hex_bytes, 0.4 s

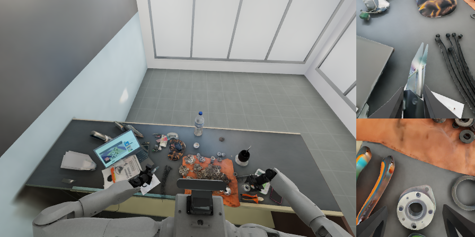R 514 1219 421, -52 85 -10, -20 -1 98, 65. L -215 1182 513, 35 65 67, 87 3 -49, 24. Camera 1247, -1 74 68, 100 1 0

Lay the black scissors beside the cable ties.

7ED7F486C80480380643989DA8F8B79487F86ADFF8
